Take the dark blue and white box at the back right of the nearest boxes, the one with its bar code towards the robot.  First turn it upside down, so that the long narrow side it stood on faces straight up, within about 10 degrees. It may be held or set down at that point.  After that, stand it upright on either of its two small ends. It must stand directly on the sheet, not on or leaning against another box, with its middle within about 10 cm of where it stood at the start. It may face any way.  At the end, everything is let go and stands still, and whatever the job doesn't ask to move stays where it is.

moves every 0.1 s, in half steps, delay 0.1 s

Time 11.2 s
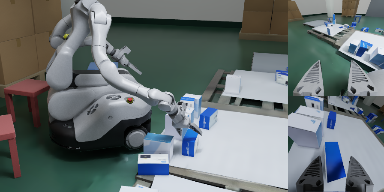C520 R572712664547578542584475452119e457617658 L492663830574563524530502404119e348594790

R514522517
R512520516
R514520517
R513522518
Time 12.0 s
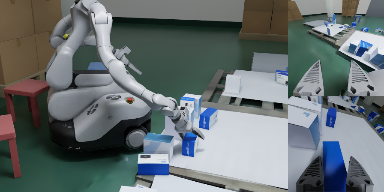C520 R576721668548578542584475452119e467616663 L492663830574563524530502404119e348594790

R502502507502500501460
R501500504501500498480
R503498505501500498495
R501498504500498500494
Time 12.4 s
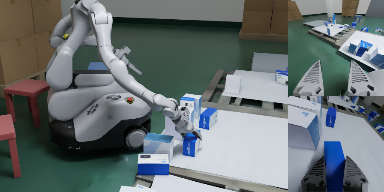C520 R577722668547577542584475451085e468615663 L492663830574563524530502404119e348594790

R501498504500498500494
R501488504500500500460
R501478502
R499464498
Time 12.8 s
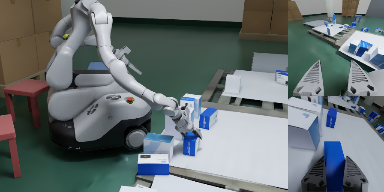C520 R577720669547578542584475452085e467616663 L492663830574563524530502404119e348594790

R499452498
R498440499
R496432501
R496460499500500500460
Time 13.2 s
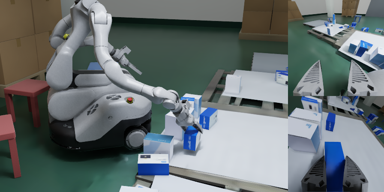C520 R578709669547577542584475452069e461617660 L492663830574563524530502404119e348594790

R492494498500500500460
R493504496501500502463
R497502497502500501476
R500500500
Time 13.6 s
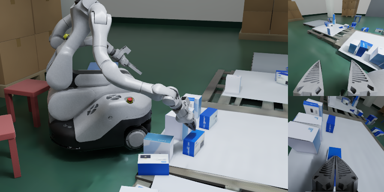C520 R577706669547577543584475452000e458617659 L492663830574563524530502404119e348594790

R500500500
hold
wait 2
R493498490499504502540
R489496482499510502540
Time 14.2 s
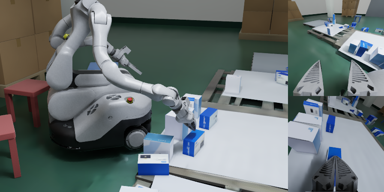C520 R577706669548577542584475452007e458617659 L492663830574563524530502404119e348594790

R484498483499510502540
R484500485499508502540
R486500483499508502540
R488500484500510500540
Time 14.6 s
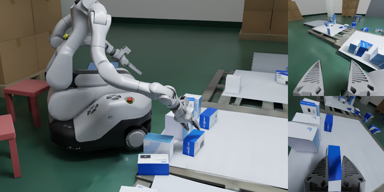C520 R575705666550578539581475447069e454618659 L492663830574563524530502404119e348594790

R488500484500508500540
R487502488499506502528
R489500488499506502513
R491500489499506502500
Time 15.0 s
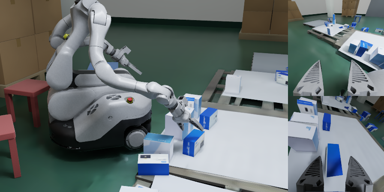C520 R573704663552578536578475443117e450618659 L492663830574563524530502404119e348594790

R491500489499506502500
R493500490498506499500
R493500490
R492504491499502502500
